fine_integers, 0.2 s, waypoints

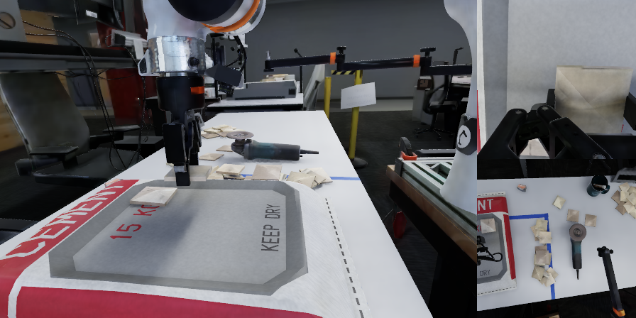R 497 77 140, 0 8 -100, -16 98 7, 68. Camera 307 488 310, 22 -92 -31, -97 -22 -6
49667,7706,14010,-2556,31242,1183,6842

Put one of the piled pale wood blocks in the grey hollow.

54763,14709,11869,-1498,31771,117,4842
